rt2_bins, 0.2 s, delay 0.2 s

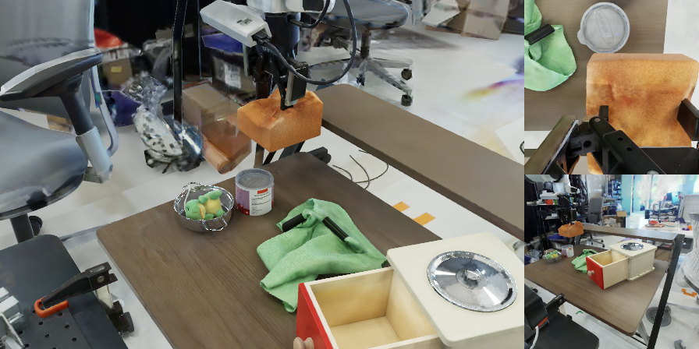R 698 249 157, 0 1 -100, -3 100 1, 67. Camera 235 -422 546, 46 70 -54, 84 -55 0

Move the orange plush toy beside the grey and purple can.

0 128 128 128 128 128 128 89
